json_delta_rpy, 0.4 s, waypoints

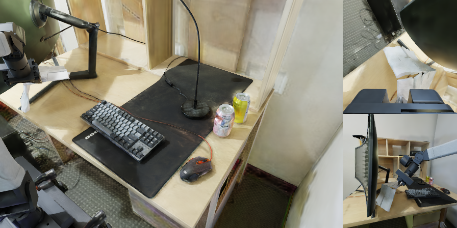R 292 346 187, 16 58 -80, 45 68 58, 7. Camera 0 -459 628, 62 44 -65, 58 -81 0

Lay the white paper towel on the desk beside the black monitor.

{"arm": {"position": {"x": -28.7, "y": 5.1, "z": -0.5}, "rotation": {"roll": 1.3, "pitch": -1.4, "yaw": -1.7}, "grip": 0.00}}
